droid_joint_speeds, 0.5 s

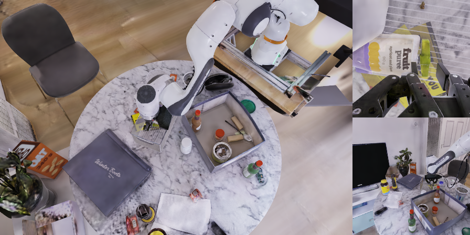R joints -7 56 -2 -77 -11 131 58, 706 -129 52, -7 -15 -99, 85 51 -14, 33. Camera 953 323 1073, -31 -34 -89, -73 68 0

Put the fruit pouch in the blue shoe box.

[0.00, 0.08, 0.00, 0.02, -0.01, 0.06, 0.00, 0.64]
